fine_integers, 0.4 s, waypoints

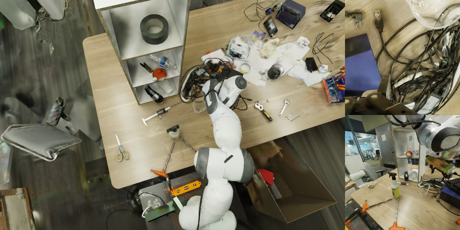R 657 -273 199, 26 14 -95, 46 85 25, 80. Camera 239 118 1427, 26 -8 -96, -25 -97 2
65672,-27296,19859,7372,28078,3057,7960

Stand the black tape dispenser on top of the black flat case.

70387,-11128,17972,872,27052,4993,7960
